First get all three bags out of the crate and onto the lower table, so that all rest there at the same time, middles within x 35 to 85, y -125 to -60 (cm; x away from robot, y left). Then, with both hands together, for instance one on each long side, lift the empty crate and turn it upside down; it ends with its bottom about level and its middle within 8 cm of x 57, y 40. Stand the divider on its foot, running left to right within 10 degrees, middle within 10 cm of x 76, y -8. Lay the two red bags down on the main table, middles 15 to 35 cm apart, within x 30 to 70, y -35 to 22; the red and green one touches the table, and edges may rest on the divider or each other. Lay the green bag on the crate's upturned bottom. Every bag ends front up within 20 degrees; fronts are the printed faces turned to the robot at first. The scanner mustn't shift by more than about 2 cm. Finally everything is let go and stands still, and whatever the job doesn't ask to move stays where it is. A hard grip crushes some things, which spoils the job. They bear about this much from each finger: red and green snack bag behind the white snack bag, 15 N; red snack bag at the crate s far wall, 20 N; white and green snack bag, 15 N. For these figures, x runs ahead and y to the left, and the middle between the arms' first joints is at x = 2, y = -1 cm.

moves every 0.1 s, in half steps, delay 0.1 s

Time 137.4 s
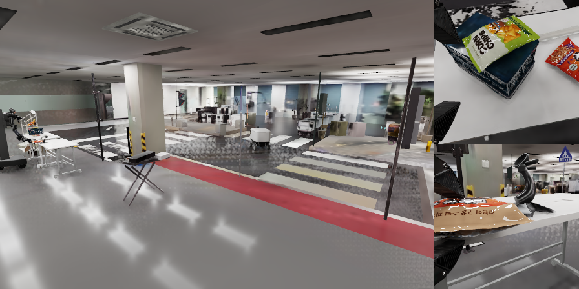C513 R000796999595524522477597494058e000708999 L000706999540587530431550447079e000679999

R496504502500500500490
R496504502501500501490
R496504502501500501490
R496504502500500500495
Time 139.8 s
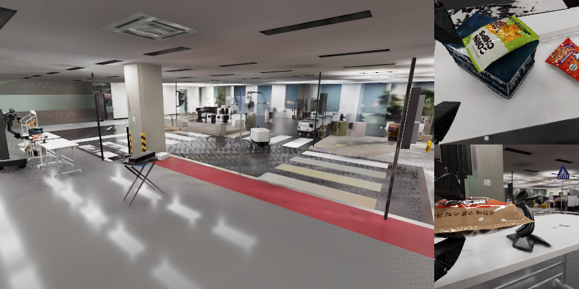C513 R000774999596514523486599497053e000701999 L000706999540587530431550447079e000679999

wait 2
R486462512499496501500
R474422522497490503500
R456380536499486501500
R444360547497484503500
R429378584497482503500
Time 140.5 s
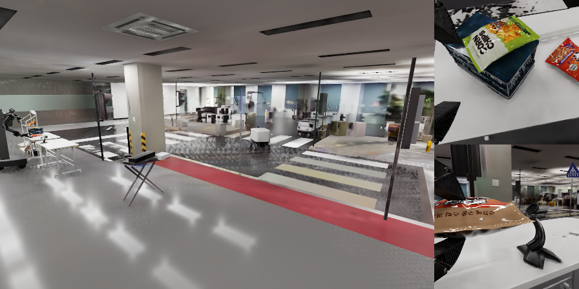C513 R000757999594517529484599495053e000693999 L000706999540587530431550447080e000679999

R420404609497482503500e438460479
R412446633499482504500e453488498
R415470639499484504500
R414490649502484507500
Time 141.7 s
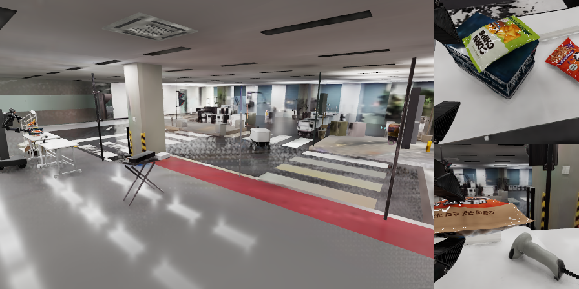C513 R000751999576526560480596483053e000703999 L000706999540587530431550447080e000679999

R437626599497484506500e535548575
R462612557492488509500
R487594518488496513500
R500566500488500511500
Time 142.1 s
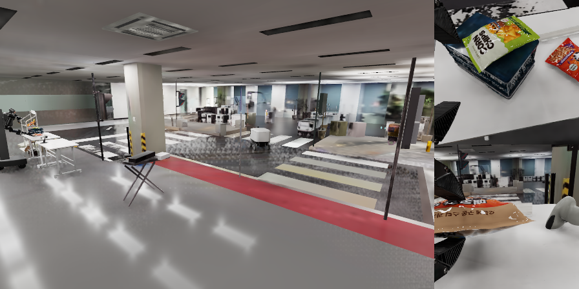C513 R000774999568533565476594478053e000711999 L000706999540587530431550447080e000679999

R499548501489500509500e529506513
R499530501495500506500e533504505
R499518501
R497508500499498501515
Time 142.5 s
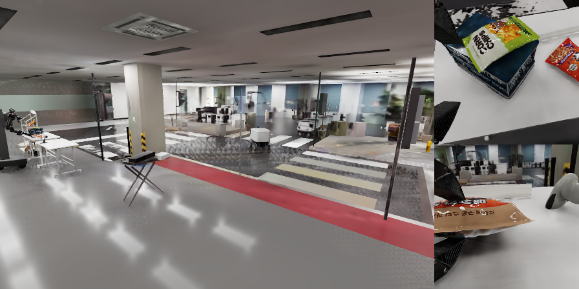C513 R000782999567539563471592473053e000713999 L000706999540587530431550447080e000679999

R497502497499500501515
R495498493499500501512
R491500489497500500505e516494488
R480504471e510488474
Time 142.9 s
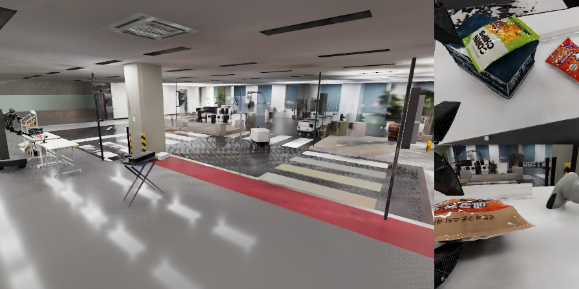C513 R000782999567540563470592473067e000712999 L000706999540587530431550447080e000679999

R467502462
R458502445
R456500436
R457470437
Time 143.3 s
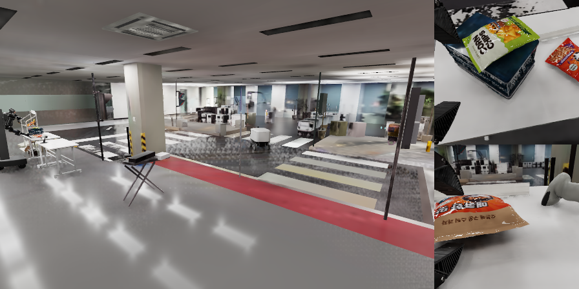C513 R000781999567540563471592473067e000708999 L000706999540587530431550447080e000679999

R460442440
R468420455
R470412465
R478428477
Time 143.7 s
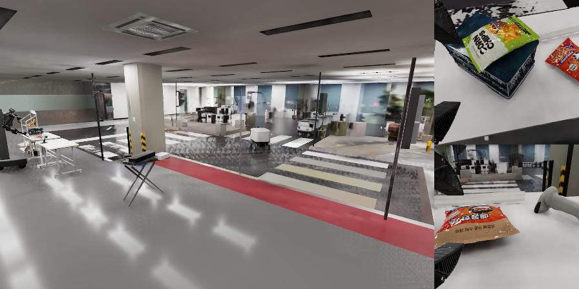C513 R000765999567540562472592472067e000700999 L000706999540587530431550447080e000679999

R482452484
R491478489
R494496495
R496504496
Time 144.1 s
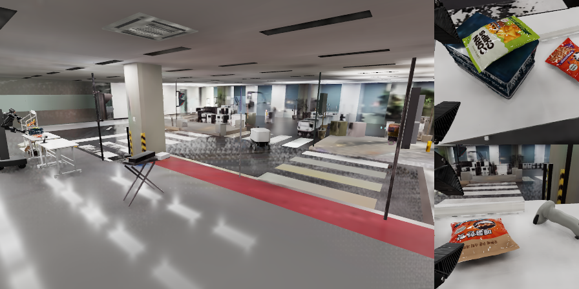C513 R000759999567540563471592472067e000696999 L000706999540587530431550447080e000679999

R497504497
R497504497
R497504497
R497504497
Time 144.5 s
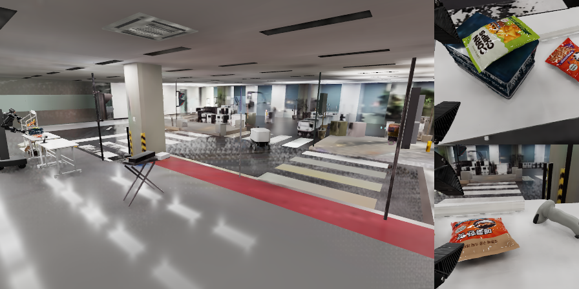C513 R000759999567540563471592472067e000696999 L000706999540587530431550447080e000679999

hold
hold
hold
hold
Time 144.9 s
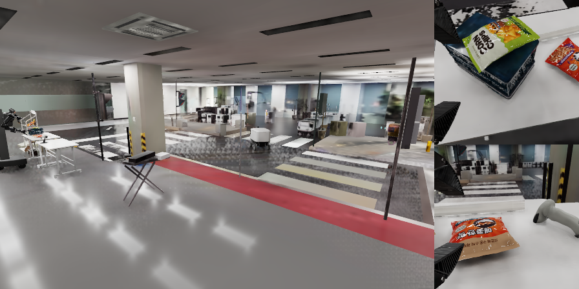C513 R000759999567541563471591472067e000696999 L000706999540587530431550447080e000679999

hold
hold
hold
hold
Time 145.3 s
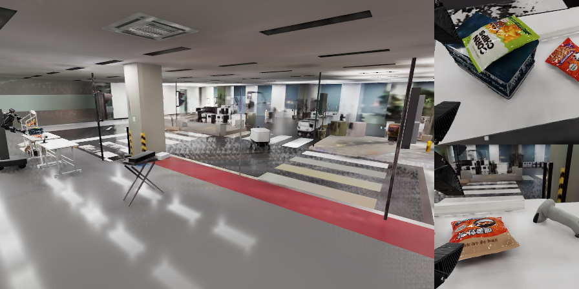C513 R000759999567541563471591472067e000696999 L000706999540587530431550447080e000679999

done
